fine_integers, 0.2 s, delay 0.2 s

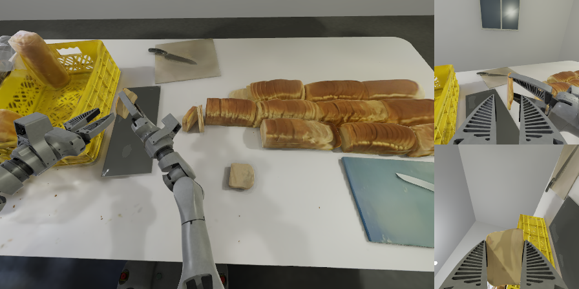R 697 88 222, 77 62 13, 24 -9 -97, 75. L 611 139 252, 89 -33 -31, -34 -94 1, 50. Camera 226 -250 721, 51 4 -86, 3 -100 -3
69725,8832,22193,-14169,4983,-9104,7510,61102,13900,25168,23508,-4037,17037,4965

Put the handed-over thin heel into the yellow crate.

69888,9285,22410,-14149,4928,-9148,7147,61087,13878,25167,23503,-4045,17032,5208
